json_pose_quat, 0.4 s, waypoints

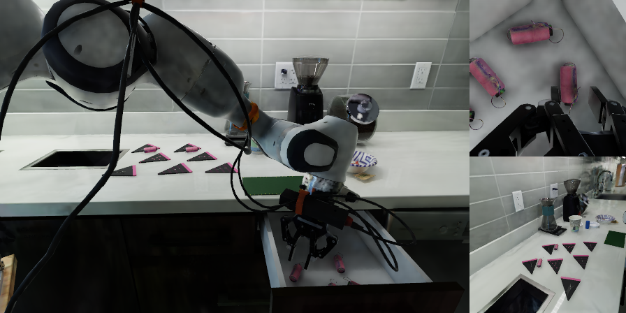R 665 -128 -115, -29 -3 -96, -37 93 8, 37. Camera 261 -426 351, 53 76 -38, 82 -58 0
{"arm": {"position": [0.665, -0.128, -0.115], "rotation": [0.147, 0.192, -0.970, -0.013], "gripper": 0.037}}

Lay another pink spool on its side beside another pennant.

{"arm": {"position": [0.655, -0.132, -0.143], "rotation": [0.148, 0.209, -0.967, -0.008]}}
